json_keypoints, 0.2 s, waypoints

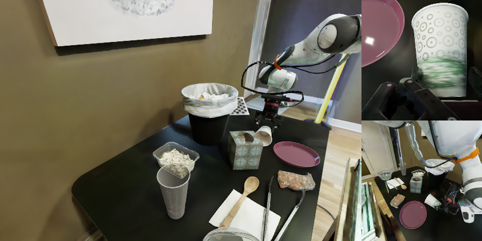R 461 -308 47, -15 69 -71, 98 21 0, 69. Camera 209 603 553, 63 -63 -46, -72 -69 -3
{"arm": {"points": [479.1, -390.8, 132.8, 417.5, -317.9, 47.4, 504.8, -298.8, 47.5]}}

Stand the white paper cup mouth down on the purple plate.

{"arm": {"points": [478.1, -384.7, 127.7, 416.2, -311.6, 42.7, 503.6, -292.5, 42.5]}}
